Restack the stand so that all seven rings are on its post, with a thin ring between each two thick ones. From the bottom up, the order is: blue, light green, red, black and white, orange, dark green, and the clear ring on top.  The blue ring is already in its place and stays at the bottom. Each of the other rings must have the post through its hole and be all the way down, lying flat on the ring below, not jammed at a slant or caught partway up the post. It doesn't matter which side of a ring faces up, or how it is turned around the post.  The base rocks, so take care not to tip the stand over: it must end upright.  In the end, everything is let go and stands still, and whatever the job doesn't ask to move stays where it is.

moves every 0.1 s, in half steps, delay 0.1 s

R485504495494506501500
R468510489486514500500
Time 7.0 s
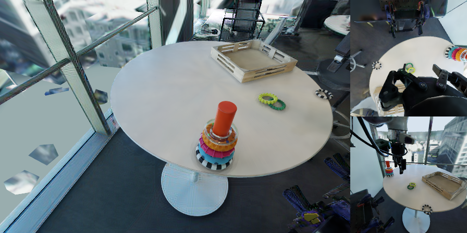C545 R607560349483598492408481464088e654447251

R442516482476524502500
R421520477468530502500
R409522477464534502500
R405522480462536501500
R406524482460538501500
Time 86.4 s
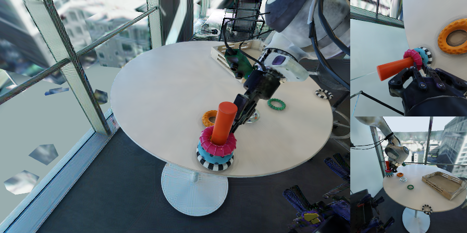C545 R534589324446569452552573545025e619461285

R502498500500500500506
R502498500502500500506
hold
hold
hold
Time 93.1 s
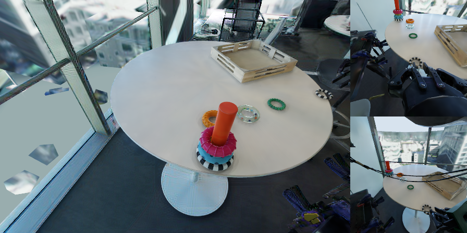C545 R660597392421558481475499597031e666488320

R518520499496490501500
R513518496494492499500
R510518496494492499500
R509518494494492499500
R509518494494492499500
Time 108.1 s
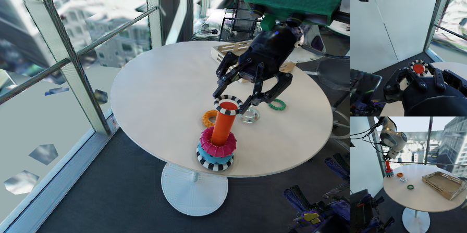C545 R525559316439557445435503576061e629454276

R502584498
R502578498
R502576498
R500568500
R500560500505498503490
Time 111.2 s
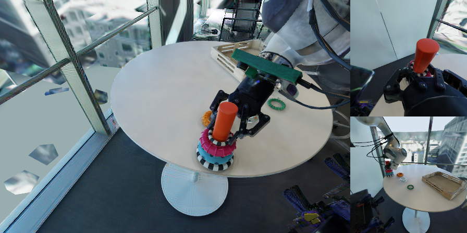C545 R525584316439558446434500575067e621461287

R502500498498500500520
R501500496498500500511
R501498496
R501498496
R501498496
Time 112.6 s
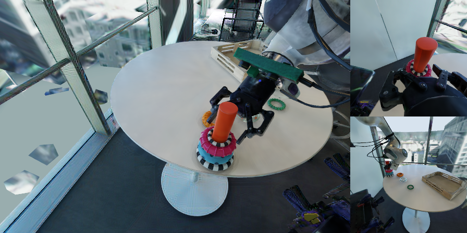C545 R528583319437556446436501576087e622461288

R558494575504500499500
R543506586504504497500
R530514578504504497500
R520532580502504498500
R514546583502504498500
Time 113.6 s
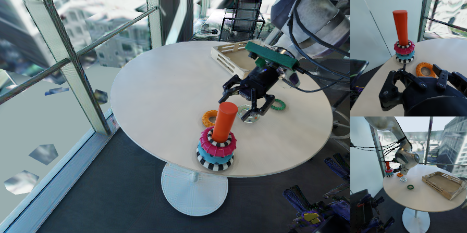C545 R539592345431556455446501584087e623469300

R498538549
R497532541
R496526537504502499500
R496524533
R498522533
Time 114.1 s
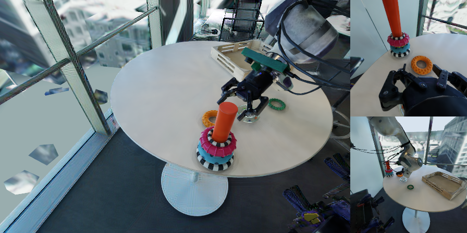C545 R540598351430556456447501585087e622474305

R497522531
R499522531504502499500
R499524531
R499522531
R499518527
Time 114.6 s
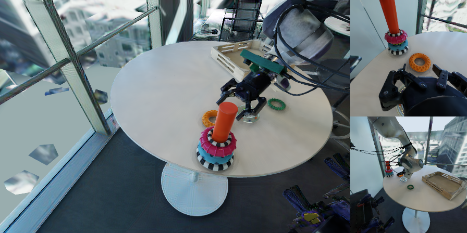C545 R540600353430556456448502585087e622476307

R497514521
R497510517
R497508517
R496506515
R496506515
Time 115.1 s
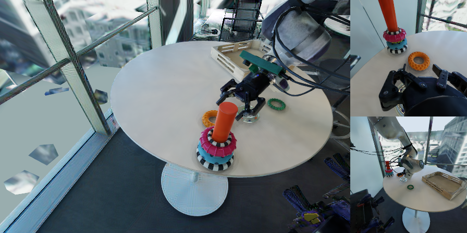C545 R540601355430556457448501585087e621477308

R498508513
R500508510
R501506506
R500504502
hold
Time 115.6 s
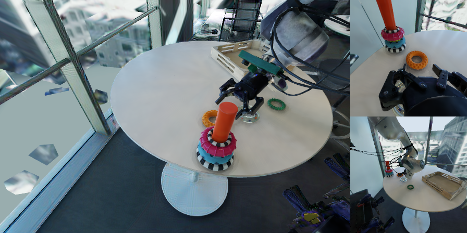C545 R540602356430557457448500586087e621478308

hold
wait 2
R485504486
R474510476
R474510476
R471512475
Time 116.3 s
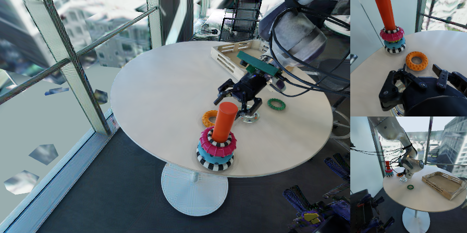C545 R537602355430557457448500585087e621478308

R472512476
R479508481
R477506484
R477504486498506500500
R477504486498506500500
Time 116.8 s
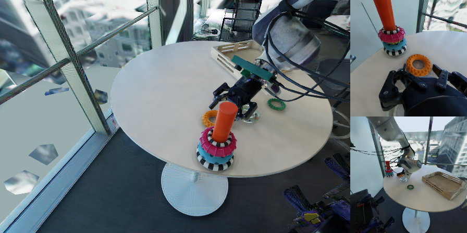C545 R534604352431558456446499584087e619479308

R477504486498506500500
R483508487498506498500
R488510490498506498500
R493512493498506498500
R495512495498506500500
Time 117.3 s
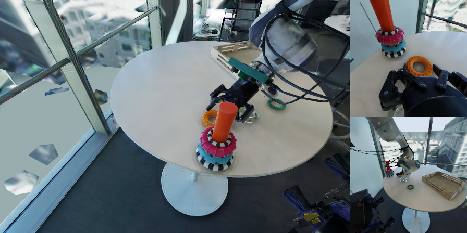C545 R531605350431558457447499585087e618480308

R495510495498506500500
R495506495
R495504497
R495502497
R495500497
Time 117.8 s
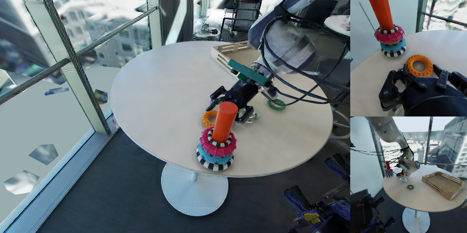C545 R531606350430558457448500585087e618480308

R497502494
R499502494
R501502496
R504500497
R506498501
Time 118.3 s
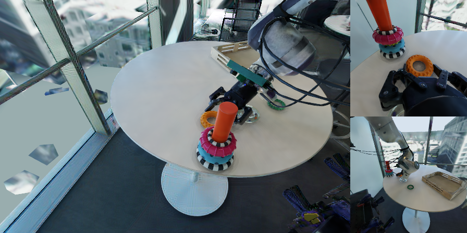C545 R530607350429557458449500586087e617480308

R504498501
R504496499
R502496498
R500496498
R500496498
R500496498498500500460
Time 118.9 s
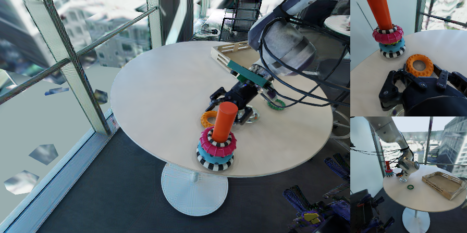C545 R531607350430558458449500586087e617480308

R500496498498500500460
R502496498498500500460
R502496498498500500460
R502496498498500500460
R500496500498500500460
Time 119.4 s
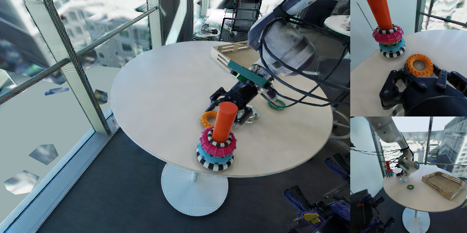C545 R531607350430558458449500586084e617480308

R500496500
R500496498
hold
hold
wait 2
R500466500
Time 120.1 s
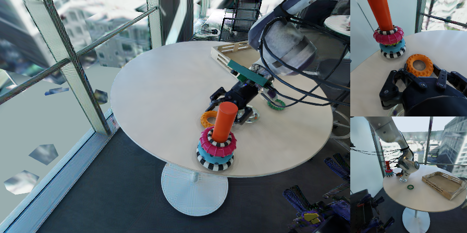C545 R531606350430557458449500586084e618479307

R500432498
R501390492500498500490
R503358483
R508344474503494495490
R513340467503492493490
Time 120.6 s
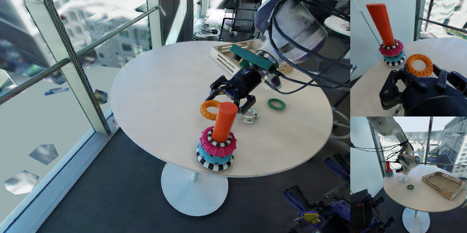C545 R528588350428555458449500586084e621471301

R514344461503492493490
R513350459503492493490
R511360445503492493490
R509368434503490493490
R506408418503486493490
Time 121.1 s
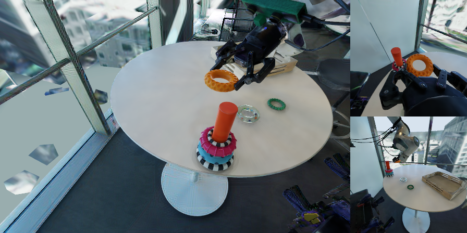C545 R528557342429554455446500584084e628459286

R504446406503484493490
R505480410503484491490
R504506418503484491490
R502518431503486493490
R502522443503486495490
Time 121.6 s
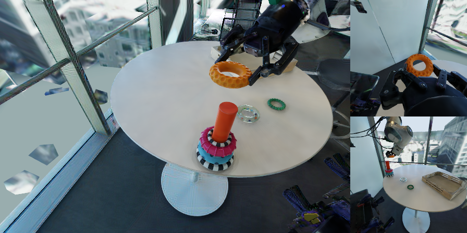C545 R527549326434555449439501579084e632453276

R502522455505488495490
R502518465508490497490
R502514475508492497490
R502516486508492499490
R501520494508494499490
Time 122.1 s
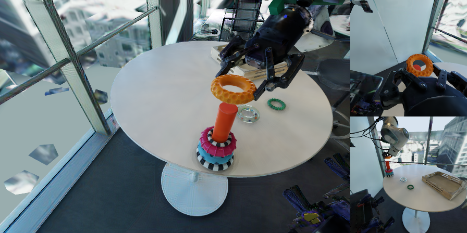C545 R527551318437555445436503577084e632452274

R499526496508494499490
R498528498508494499490
R496530499510496498490
R494526503510496498490
R493524507510496498490
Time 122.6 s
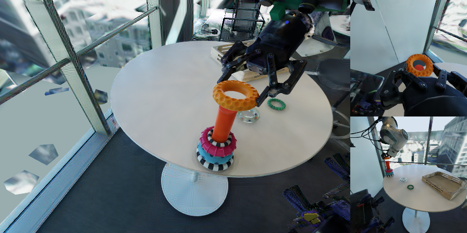C545 R528553316438555444435504576084e632452273

R492520510510498500490
R492518512510498500490
R492518512510498500490
R492516512508498501490
R492514510506498499490
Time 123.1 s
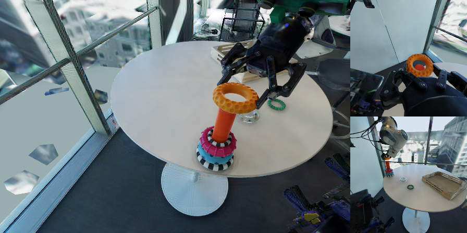C545 R527554316438556445435502576084e632452273

R495510509
R497508509
R499504508
R499500506
R499498506
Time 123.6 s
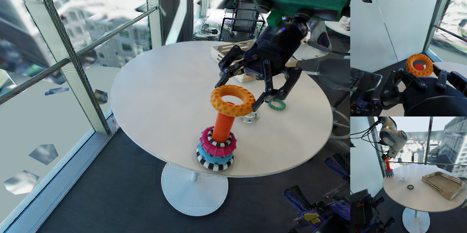C545 R527556317438557446434501575084e631453274

R499496504
hold
hold
hold
R501498496
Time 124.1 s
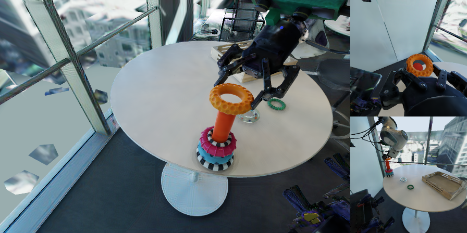C545 R527556318438557446434500575084e631453274

R501498496
R502498498
hold
hold
R502498498
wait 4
R500504498
R499510496
R499520496
R499530496
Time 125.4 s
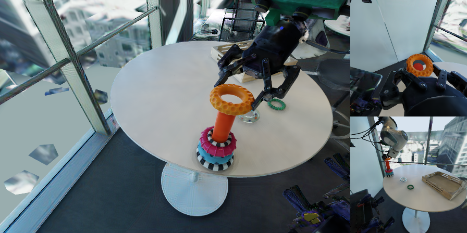C545 R527556317439557445434501575084e631453275

R499536496
R498540498
R498544498
R496546501507500503490
R494566503507502503490
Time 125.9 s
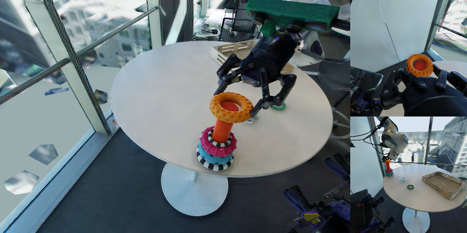C545 R527562316440557443433504574084e629455278

R492578503507502505490
R492572503507502505490
R492568501505504505490
R490560504505504505490
R489552504505506505490
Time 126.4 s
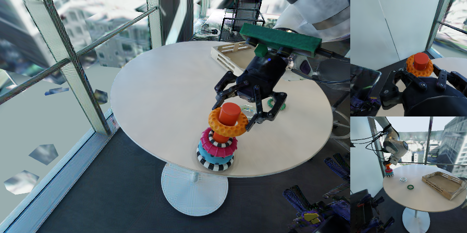C545 R528573316441557443433504574084e625458283

R487544504507506505490
R487538504507506505490
R487526504507504505490
R489524504507504505490
R487524506507504505490
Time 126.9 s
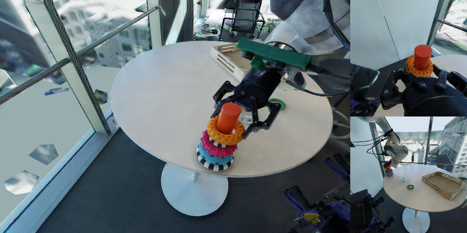C545 R528579316441557443433504574084e623460286

R487526506507504505490
R487528506507504505490
R487528506505504505490
R487522504505506505490
R487516506507506505490
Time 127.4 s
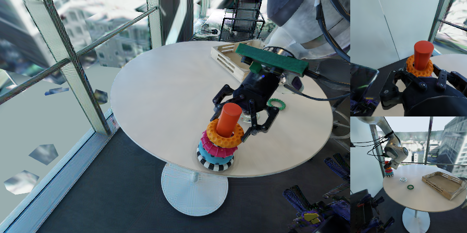C545 R528582316441557443432504574084e623461287

R487512506507506505490
R487510506507504505490
R489508504507504505490
R489508504507504503490
R490508502505504503490
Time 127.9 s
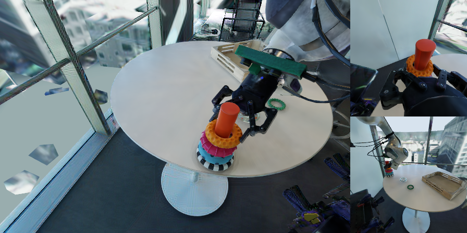C545 R527582317439557444433502575084e622461287

R496508499
R500506498
R504504497
R506500499
R504498499
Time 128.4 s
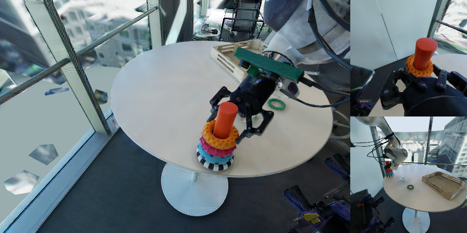C545 R526583317438557446434500575084e622461287

R504498499
R504498499
R504496499
R502496500
R502496500
R502496500
R502496500
R502496498500500500514
R500496498
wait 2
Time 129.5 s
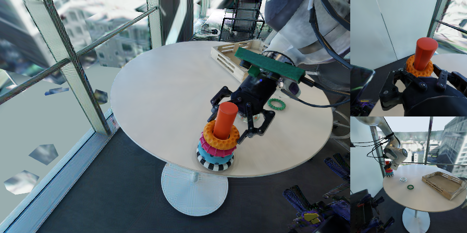C545 R527583317438557446434500575088e622461287

hold
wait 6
R519498517
R538496534
R559496549
R573494556
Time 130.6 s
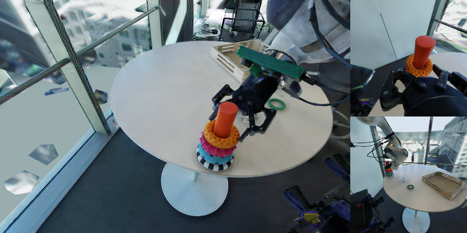C545 R529583320437557447436500577088e623461288

R583500559500500500500
R587506558500502500500
R584510552500504500500
R585514548500504500500
R585516546500506500500
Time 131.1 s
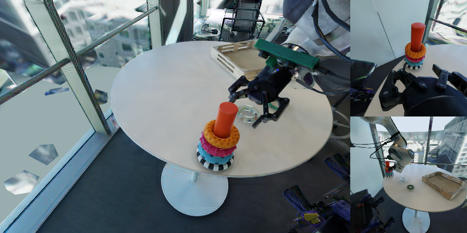C545 R543584333434557452441500581088e627461290

R585518546500506500500
R587520548498506500500
R587520548498506500500
R588522550498506498500
R586526550498504498500
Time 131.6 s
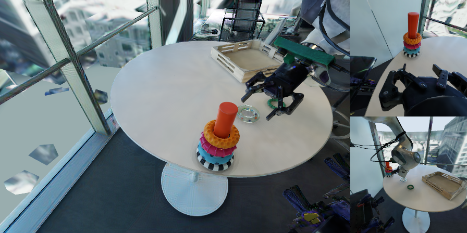C545 R558587343429557459449499586088e631461293

R586528550498504500500
R584530550498504500500
R583530555498506500500
R583530557498506500500
R581528559498504500500
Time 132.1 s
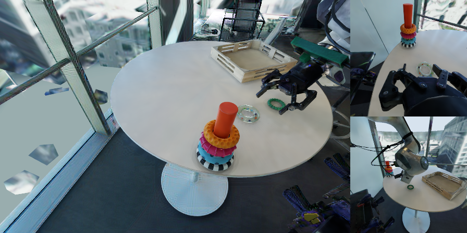C545 R573590353426558466458499591088e635462296

R582530561498504500500
R582530563496504501500
R582532563496504501500
R582532561496504501500
R575532556498502500500
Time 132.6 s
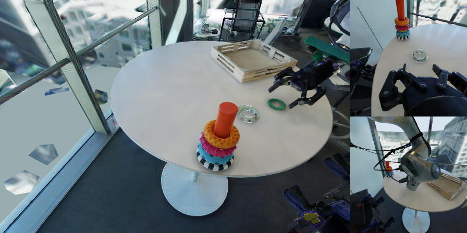C545 R587594364423558473467499594088e639465301

R565530548498500500500
R555528539498500500500
R541524527
R534520522
R530518519496494501500
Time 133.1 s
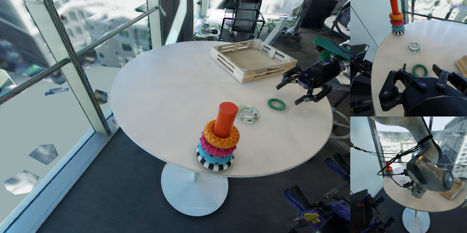C545 R597596371422558478472499596088e642468305

R527518518496494501500
R529518515496494501500
R529518513496494501500
R529518513496494501500
R526518512498494500500
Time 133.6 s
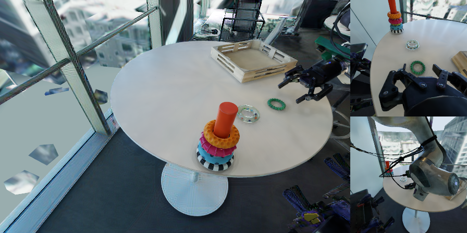C545 R600597374421557479474499597088e642470307

R524516510498494500500
R519514505498494500500
R515514504498492500500
R511512502498492500500
R510512500496492501500
